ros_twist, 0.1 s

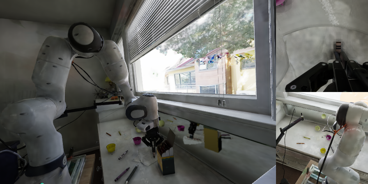R 492 89 20, 6 16 -98, 94 -34 0, 7. Camera 267 -531 415, 25 97 -6, 96 -26 -9

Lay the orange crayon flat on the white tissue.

twist: {linear: {x: 0.000, y: 0.000, z: 0.000}, angular: {x: 0.00, y: 0.00, z: 0.00}}
gripper: {position: 0.002}
